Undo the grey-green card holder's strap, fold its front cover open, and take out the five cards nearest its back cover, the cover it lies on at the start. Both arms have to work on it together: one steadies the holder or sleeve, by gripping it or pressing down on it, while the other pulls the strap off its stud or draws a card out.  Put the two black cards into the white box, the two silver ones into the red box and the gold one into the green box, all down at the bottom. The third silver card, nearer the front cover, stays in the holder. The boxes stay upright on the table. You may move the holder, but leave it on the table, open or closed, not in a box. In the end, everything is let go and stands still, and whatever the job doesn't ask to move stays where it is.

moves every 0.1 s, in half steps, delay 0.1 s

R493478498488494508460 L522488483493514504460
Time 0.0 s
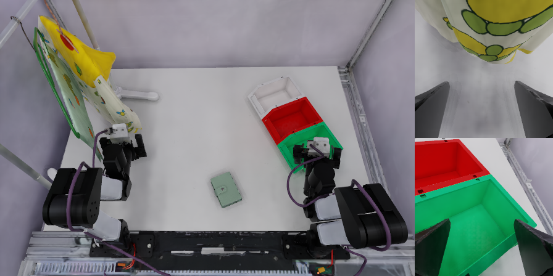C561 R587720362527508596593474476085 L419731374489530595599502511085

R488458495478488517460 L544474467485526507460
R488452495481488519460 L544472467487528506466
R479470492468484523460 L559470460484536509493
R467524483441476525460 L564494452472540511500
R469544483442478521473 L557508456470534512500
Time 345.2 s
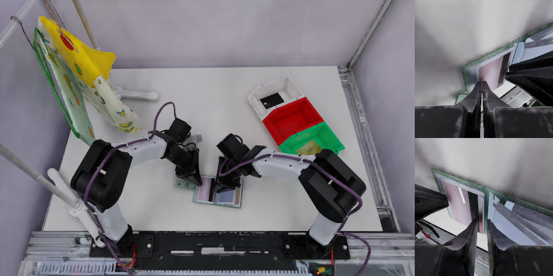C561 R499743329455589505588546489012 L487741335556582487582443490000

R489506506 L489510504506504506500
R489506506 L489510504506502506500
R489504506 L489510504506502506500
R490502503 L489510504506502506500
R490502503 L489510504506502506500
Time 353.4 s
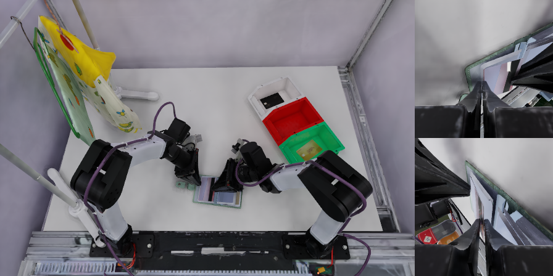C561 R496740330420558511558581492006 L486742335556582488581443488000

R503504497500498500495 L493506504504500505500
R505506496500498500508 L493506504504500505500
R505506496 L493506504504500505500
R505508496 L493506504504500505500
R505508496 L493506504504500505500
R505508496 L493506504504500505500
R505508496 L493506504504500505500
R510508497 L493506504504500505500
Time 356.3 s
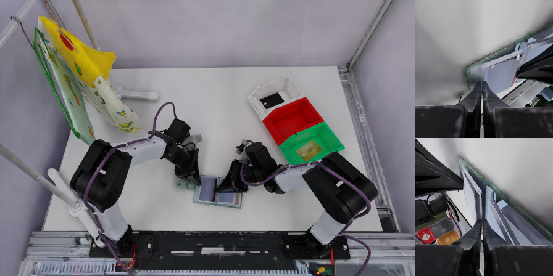C561 R500741329420559511558581492002 L486742335556582488581443488000

L492506502504500505500
R494498502503500501514 L492506502504500505500
R492498502503500501512 L492506502504500505500
R490498501500500500509 L493506504504500505500
R492504502 L492506502504500505500
R491506505 L492506502504500505500
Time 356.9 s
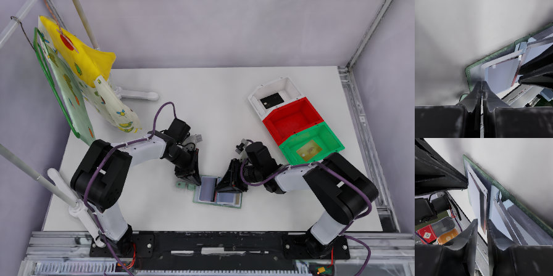C561 R499740329419557511557582493012 L486742335556582488581443488000

R487508504 L492506502504500505500
R487508504 L493506504504500505500
R487508506 L492506502504500505500
R489506506 L492506502504500505500
R489506506 L493506504504500505500
R489506506 L492506502504500505500
R489506506 L493506504504500505500
R489506506 L493506504504500505500
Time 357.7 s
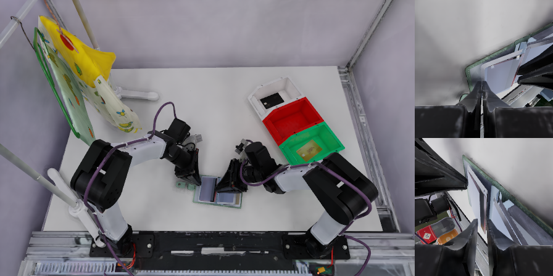C561 R499740329419558511557582493012 L486742335556582488581443488000

R493504504 L492506502504500505500
R497504505 L493506504504500505500
R497502503 L492506502504500505500
R497502503 L492506502504500505500
R497502503 L492506502504500505500
R497502503 L492506502504500505500
R497502505 L493506504504500505500
R497502503 L493506504504500505500
R497502503 L492506502504500505500
R497502503 L493506504504500505500
R497502505 L492506502504500505500
R497502503 L492506502504500505500
R497502503 L493506504504500505500
R495502504 L492506502504500505500
R495500504 L493506504504500505500
R495498504 L493506504504500505500
R495498504 L492506502504500505500
R495498504 L492506502504500505500
R495498504 L492506502504500505500
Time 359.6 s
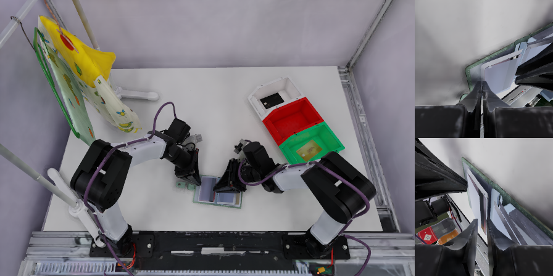C561 R498740329420559510558581492012 L486742335556582488581443488000

R495498504 L492506502504500505500
R495498504 L492506502504500505500
R495498504 L492506502504500505500
R495498504 L492506502504500505500
R495498504 L492506502504500505500
R495498504 L492506502504500505500
R495498504 L492506502504500505500
R495498504 L492506502504500505500
R495498504 L493506504504500505500
R495498504 L492506502504500505500
R495498504 L492506502504500505500
R495498504 L492506502504500505500
R495498504 L492506502504500505500
R495496504 L492506502504500505500
R495494504 L493506504504500505500
R495494504 L492506502504500505500
R495494504 L493506504504500505500
R495492504 L492506502504500505500
R495490504 L493506504504500505500
R495490504 L493506504504500505500
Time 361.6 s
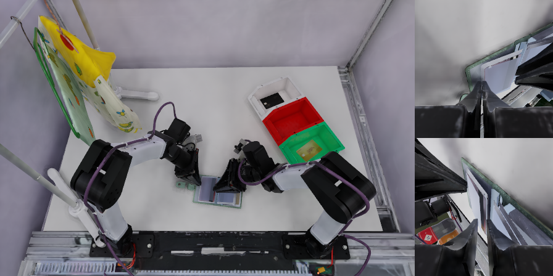C561 R498740329420559510558581491012 L486742335556582488581443488000

R495490504 L492506502504500505500
R495490504 L492506502504500505500
R495490504 L492506502504500505500
R495490504 L492506502504500505500
R495490504 L492506502504500505500
R495490504 L492506502504500505500
R495490504 L492506502504500505500
R495490504 L493506504504500505500
R495490504 L492506502504500505500
R495490504 L492506502504500505500
R495490504 L492506502504500505500
R495490504 L492506502504500505500
R495490504 L493506504504500505500
R495490504 L492506502504500505500
R495490504 L492506502504500505500
R497488503 L492506502504500505500
R497486503 L492506502504500505500
R497484503 L492506502504500505500
R497486503 L492506502504500505500
R496486501 L492506502504500505500
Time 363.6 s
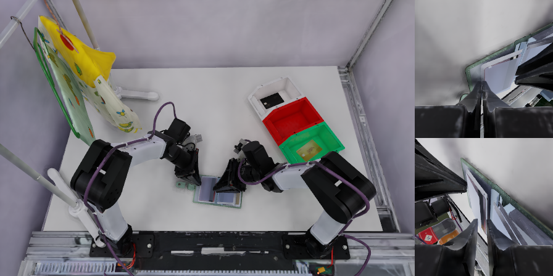C561 R498740329420560510559580490012 L486742335555582488581443488000

R496486501505500503500 L493506504504500505500
R497484503 L492506502504500505500
R499484503 L493506504504500505500
R498484501 L492506502504500505500
R496486501504498505500 L492506502504500505500
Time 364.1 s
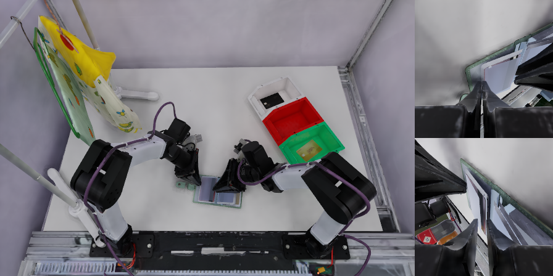C561 R498740329421561511560580491012 L486742335555582488581443488000

R496486501504498505500 L492506502504500505500
R494486502504498507500 L492506502504500505500
R494488502504498507500 L492506502504500505500
R494488502504498505500 L492506502504500505500
R496490501504498505500 L493506504504500505500
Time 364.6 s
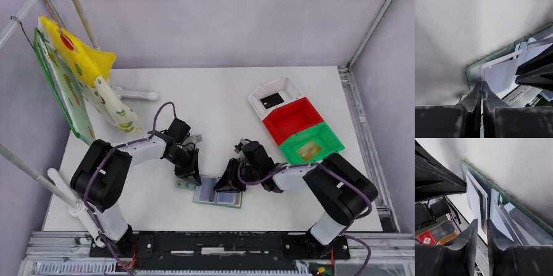C561 R498740329422561511560579490012 L486742335555582488581443488000

R496490501502498506500 L492506502504500505500
R496492501502498506500 L492506502504500505500
R497494499 L493506504504500505500
L492506502504500505500
L492506502504500505500
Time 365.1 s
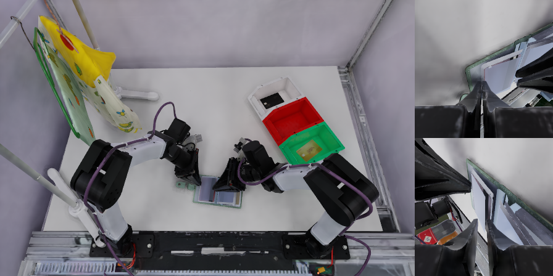C561 R498739330420559512558581492012 L486742335555582488581443488000

L493506504504500505500
L492506502504500505500
L492506502504500505500
L493506504504500505500
R502500499498500486500 L492506502504500505500
R504500501496500474500 L492506502504500505500
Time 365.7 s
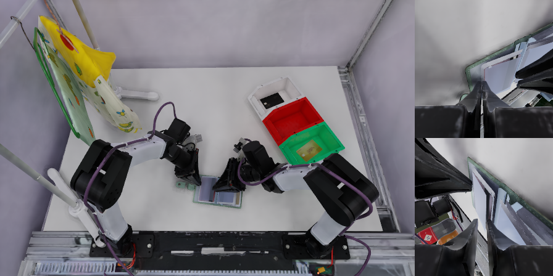C561 R497739329420559511558581492012 L486742335555582488581443488000

R505500503494500462500 L492506502504500505500
R504498505496500455500 L492506502504500505500
R510510499495500447500 L493506504504500505500
R519522494492500444500 L493506504504500505500
R525528492491502440500 L492506502504500505500
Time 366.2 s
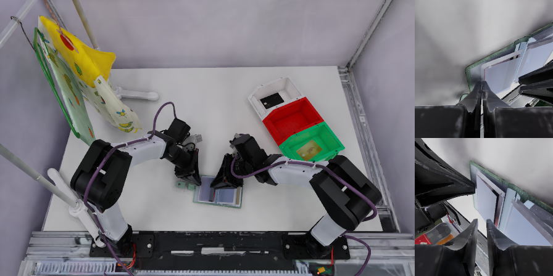C561 R496736330430571509571570491012 L486742335555582488581443488000

R527532491491502440500 L492506502504500505500
R527536491490502451500 L492506502504500505500
R530540488492500461500 L492506502504500505500
R530538490493500473500 L493506504504500505500
R523530493496500480500 L492506502504500505500
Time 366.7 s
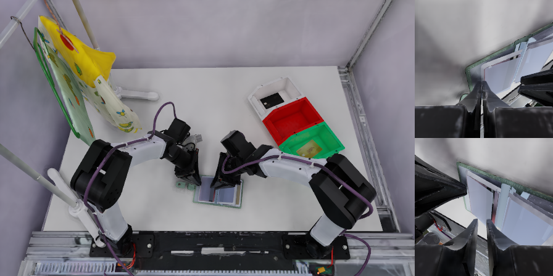C561 R498736330447584507584554489012 L486742335555582488581443488000

R514522498497500484500 L493506504504500505500
R512522498498498486500 L492506502504500505500
R508518499498498488500 L492506502504500505500
R502508499500498494500 L493506504504500505500
L493506504504500505500
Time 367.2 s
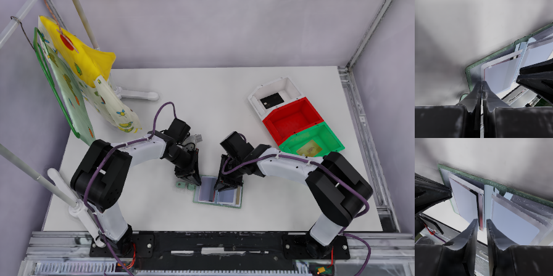C561 R500740329453588506587547488012 L486742335555582488581443488000

R498496501 L492506502504500505500
R498496501 L492506502504500505500
R499498503 L493506504504500505500
R499498503 L492506502504500505500
R499498503 L492506502504500505500
R498498501 L492506502504500505500
R499498503 L493506504504500505500
R499498503 L492506502504500505500
R498498501 L492506502504500505500
R496498501 L492506502504500505500
R494498502 L492506502504500505500
R492498502 L492506502504500505500
R490498503 L492506502504500505500
R489500504 L492506502504500505500
R488504502 L492506502504500505500
R488510502 L492506502504500505500
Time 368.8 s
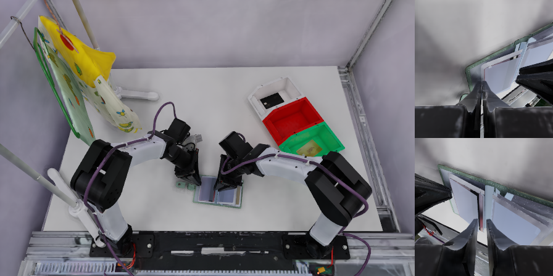C561 R500740330454588506588547489012 L486742335555582488581443488000

R489514499 L493506504504500505500
R489512499 L492506502504500505500
R491508499 L492506502504500505500
R491504499 L492506502504500505500
R489504499 L492506502504500505500
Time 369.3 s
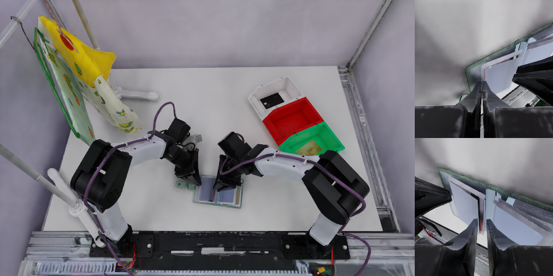C561 R499741330454588506588547489012 L486742335555582488581443488000

R487504500 L492506502504500505500
R485504500 L492506502504500505500
R487504500 L492506502504500505500
R489502499 L492506502504500505500
R492500501 L492506502504500505500
R492498501 L492506502504500505500
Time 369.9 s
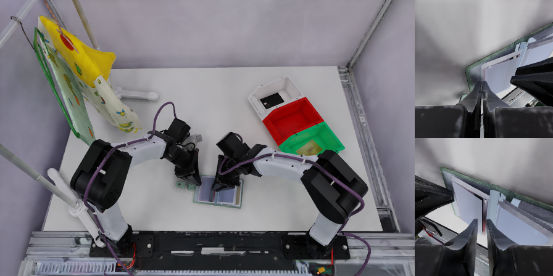C561 R498741330453588506588547490012 L486742335555582488581443488000

R492498501 L492506502504500505500
R490496501 L492506502504500505500
R490494501 L492506502504500505500
R492494501 L493506504504500505500
R493494498 L492506502504500505500
R493494498 L492506502504500505500
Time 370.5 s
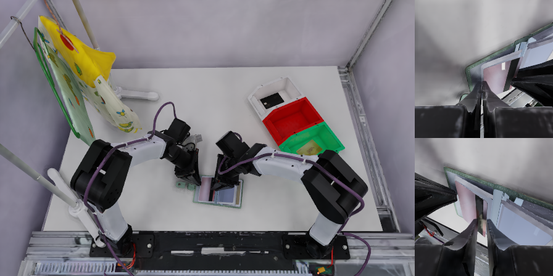C561 R498740330453588506588547490012 L486742335555582488581443488000

R493492498 L492506502504500505500
R493492498 L492506502504500505500
R493492498 L492506502504500505500
R493494498 L492506502504500505500
R493494498 L492506502504500505500
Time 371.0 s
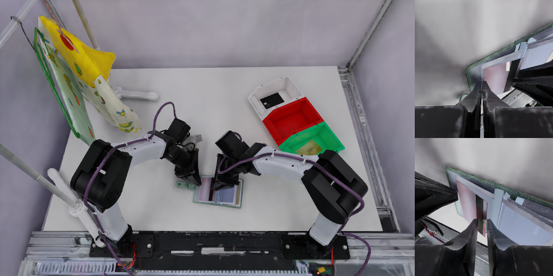C561 R497739330453588506588547490012 L486742335555582488581443488000

R493494498 L492506502504500505500
R493494498 L492506502504500505500
R495494497 L492506502504500505500
R496496499 L492506502504500505500
R496496499 L492506502504500505500
R496496499 L492506502504500505500
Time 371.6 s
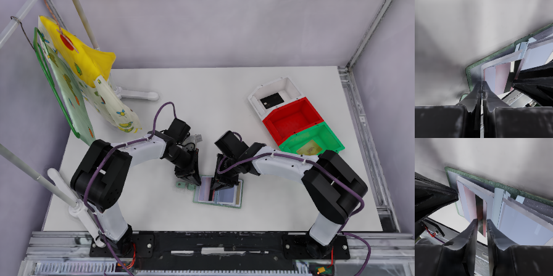C561 R497739330454589506588546489012 L486742335555582488582443488000

R496496499 L493506504504500505500
R496496499 L492506502504500505500
R496498499 L492506502504500505500
L492506502504500505500
L492506502504500505500
L492506502504500505500
L492506502
L494504502
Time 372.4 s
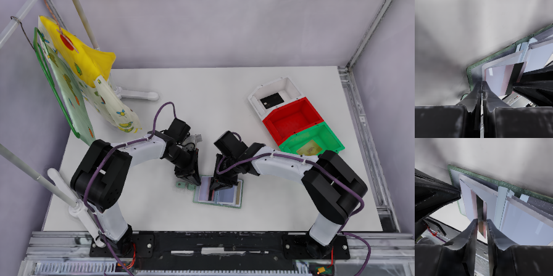C561 R496739330454588506588547488012 L486742336555583488582444488000

L494504502
R504502501 L494504502
R504502501 L496504501
R504502501 L496502501
R504502501 L496502501
R504500501502500512500 L496502501
R504500501505500528500 L496502501
R506500498505500542500
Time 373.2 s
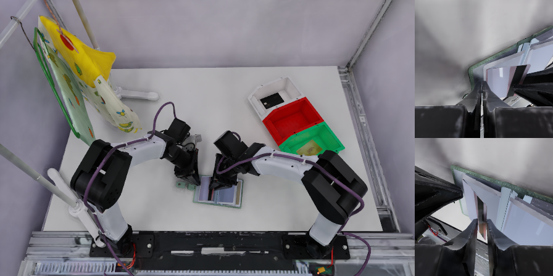C561 R496739330451587506586549489012 L485742336554583489583445487000

R506494498508500550500
R497484503510500549500
R489478506512498549500
R485474507511498547500
R490476507510500545500
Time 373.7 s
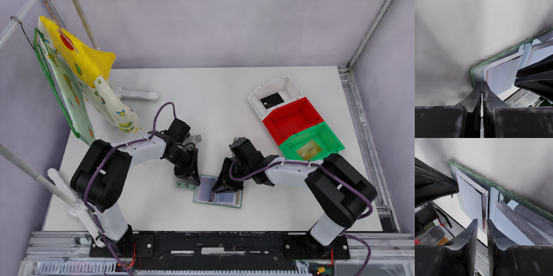C561 R498741328433574508573568489012 L485742336554584489583445487000

R491476505510500545500
R491476505510500545500
R491480505509498535500
R491484505505498523500
R492490502504498513500
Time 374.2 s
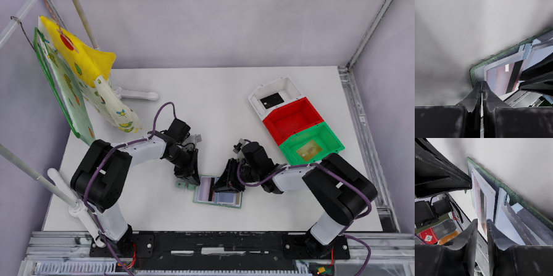C561 R497739329419557512557582492012 L485742336554584489583445487000

R498496501501500508500
hold
R505506496
R504508494
R506510494
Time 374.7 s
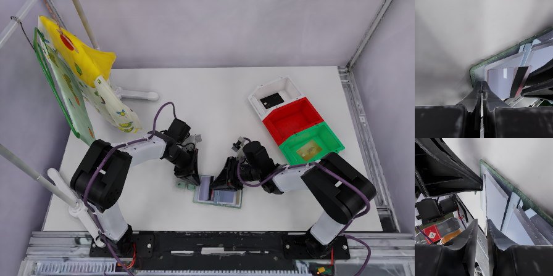C561 R495736330416552512552585494012 L485742336554584489583445487000

R505508496
R503506497
R502504499
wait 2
R502502499500500500495 L500502500500500500508
R502504499500500500495 L500506500
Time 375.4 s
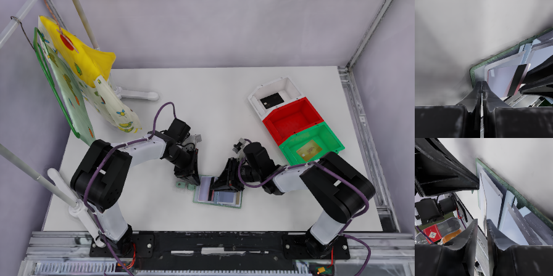C561 R496737330416553512552585493011 L485742336554584489583445487000

R502504499500498500495 L500508500
R500502500502498499495 L500512500
R500500500502498499495 L500512500
R500500500 L500510500
R501502502 L500510500
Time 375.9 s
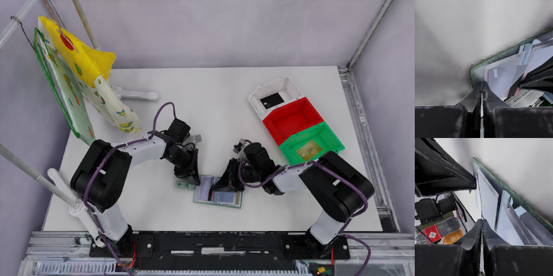C561 R496738329416553511553585492001 L485743336554584489583445487000

R502502499 L500510500
R503502501503500501508 L500510500
R503504501 L500510500
R503504501 L500510500
L500510500
R504502499 L500510500
R506500500 L500510500
R508500499 L500510500
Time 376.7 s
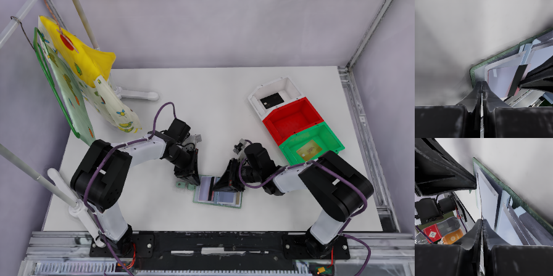C561 R496738329416552512552585493001 L485743336554584489583445487000

R510498499 L500510500
R512498498 L500510500
R511496496 L500510500
R513496496 L500510500
R513494496 L500510500
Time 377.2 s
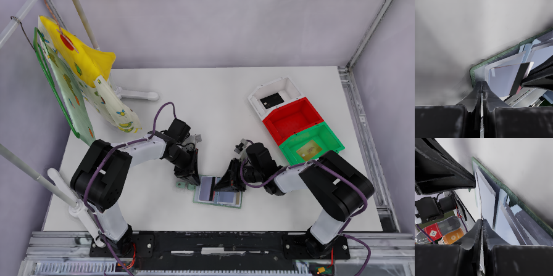C561 R497738329415552511551586493001 L485743336554584489583445487000

R513492496 L500510500
R513492496 L500510500
R510492497 L500510500
R508492498 L500510500
R505494496 L500510500
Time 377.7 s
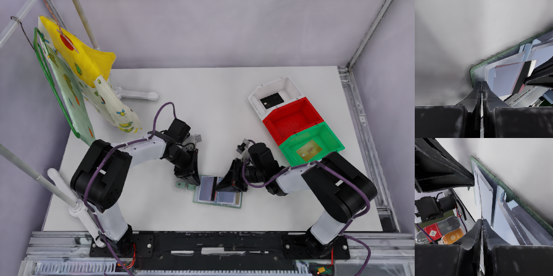C561 R499738329415552512551586493001 L485743336554584489583445487000

R505494496 L500510500
R505494496 L500510500
R505494496 L500510500
R502496499 L500510500
L500512500
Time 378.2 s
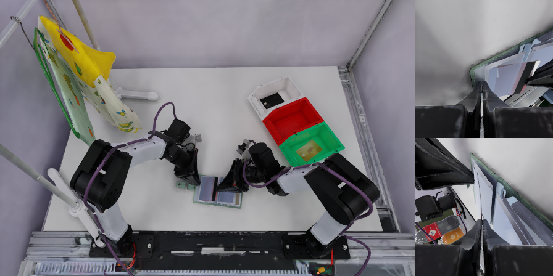C561 R500738329416553512552585493001 L485743336554584489583445487000

L500510500
L500510500
L500510500
L500510500
L500510500
R506496500500500500505 L500510500
R515492500 L500510500
R524488496 L500510500
R532484494 L500510500
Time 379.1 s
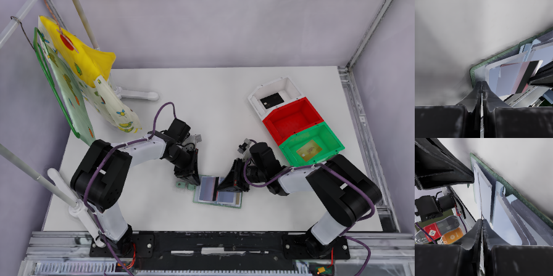C561 R501737329416553512553585493001 L485743336554584489583445487000

R536480488 L500510500
R539478485 L500510500
R528486483498494501500 L500510500
R527482481496494501500 L500510500
R525480479494492500500 L500510500
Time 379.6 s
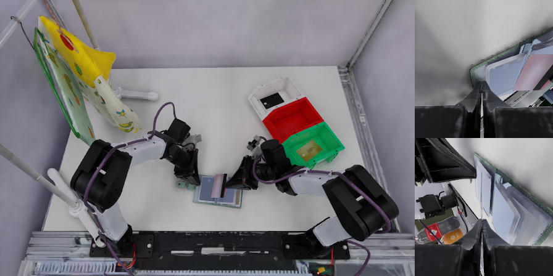C561 R507733330416553516552585494000 L485743336554584489583445487000

R529470478494494500500 L500510500
R528462483494494502500 L500510500
R516470484496494501500 L500512500
R506482487494494502500 L500510500
R499490492494494502500 L500510500
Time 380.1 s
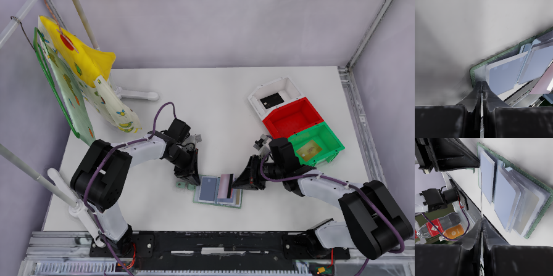C561 R512728328417553515553585493000 L485743336554584489583445487000

R497490497496496501500 L500510500
R494488500 L500510500
R492486502 L498510501
R493486504 L500510500
R495490504 L500510500
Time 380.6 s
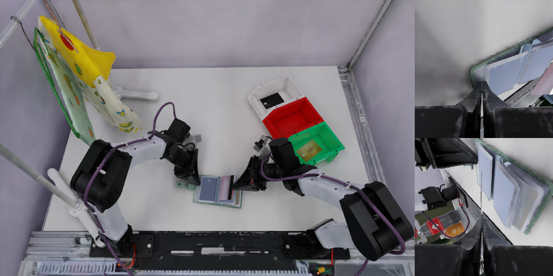C561 R512728327417554513553584492000 L485743336554584489583445487000

L500510500
L500510500
L500510500
L500510500
L500510500
R513460513495510491490 L494486502500500500514
R523418524490520482500 L490462501499500498512
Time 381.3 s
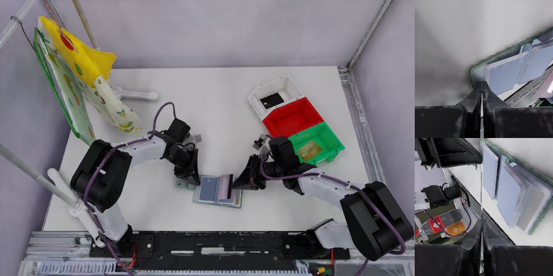C561 R512727327416553512553585492000 L485742336554584489583445487001

R533398538488526476500 L487450500499500492510
R545408542485532473500 L483444499499500490500
R557448532473534469500 L487432500496500482500
R548498512470526472500 L500432500497500478500
R550506519470524472500 L505426496495500470500
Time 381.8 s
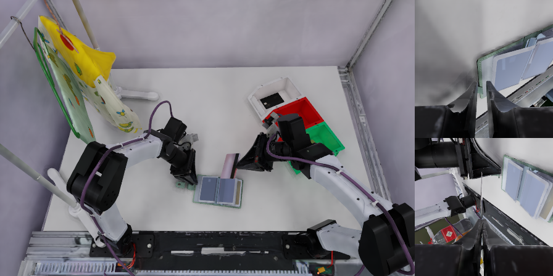C561 R516705337422559522557581486000 L481741336552585490584447487011

R553506535472524473500 L511418494494502462500
R562494556476526472500 L513410494494502454500
R550500545484520478500 L517416493493502458500
R551508540484518478500 L522426489495502464500
R553516542482518476500 L525438486495504470500
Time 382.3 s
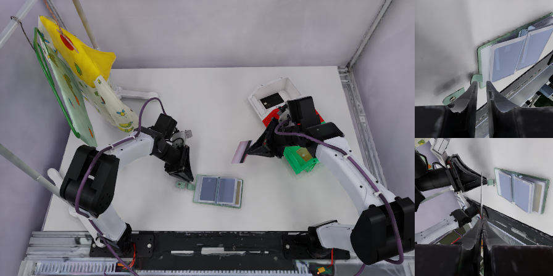C561 R525700346432569526562573470000 L478736337558581490580441488011

R561510560481520475500 L524442488495502472500
R551510549487516479500 L522442491496502474500
R554514544487516479500 L523442493496502474500
R555518541484516478500 L522446495496502476500
R565514559482520476500 L520458496496502480500
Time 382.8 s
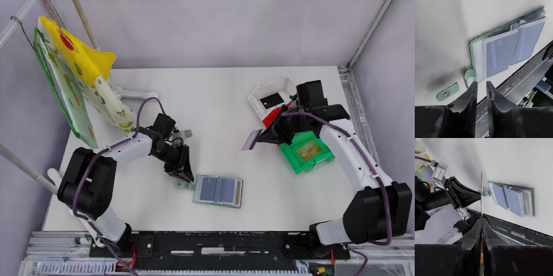C561 R533699355441576527565565460000 L479733336562578489577437488011

R555516547485516480500 L518472498495502485500
R558522542485516480500 L515480501496502489500
R559526540483516480500 L513484506499500492500
R568524554484518478500 L509490508
R556524543486514482500 L504498505
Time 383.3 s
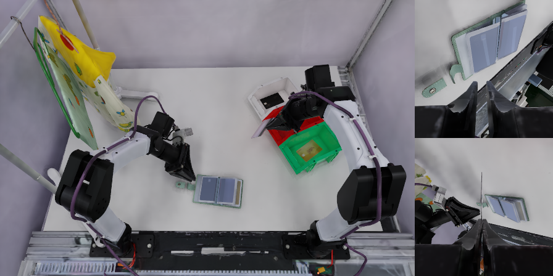C561 R542698367450582528565557450000 L481729335567573487572431488011

R561530539485516480500 L501502504
R562530537483516480500 L499502504
R573530550484518478500 L499502504
R558530538486514482500 L499502504
R562536537483516480500 L499504504
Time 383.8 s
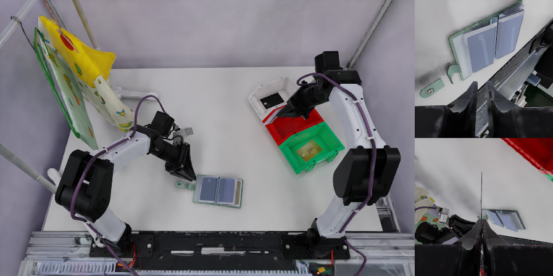C561 R553699378459586529564550442000 L482728335568572486571431489011

R564536534483516480500 L499504504
R569534545483516480500 L499504504
R560534535484514482500 L499504504
R557534526484514482500 L499504504
R547532516484512484500 L499504503
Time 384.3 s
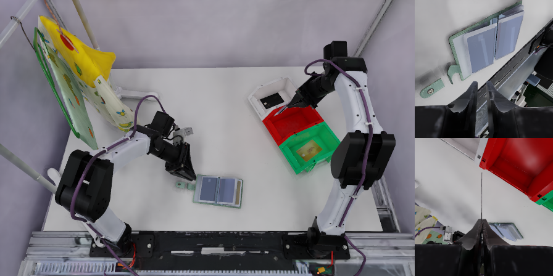C561 R563702388467590529562543435000 L482728335568572487571431489011

R545528515487510485500
R540526514487510485500
R537528509486510488500
R533528506486508488500
R530528503486508490500
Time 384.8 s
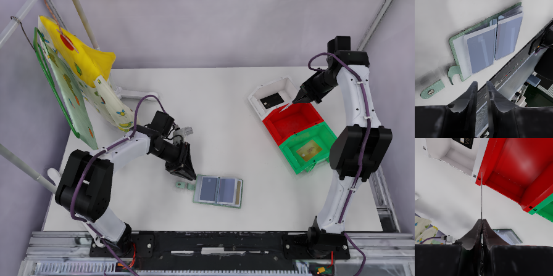C561 R568703392473592528562539431000 L482728336568572487571431488011

R528526502486508490500
R528526502488508489500
R528524503489508491500
R523524499489508491500
R520524496489506493500
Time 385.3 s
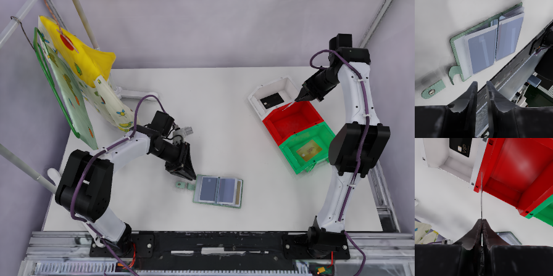C561 R571704395475593527561536430000 L482728336568572487571431488011

R515524493489506493500
R513522494489506493500
R513522494489506493500
R513522494489506493500
R511520494492504494500
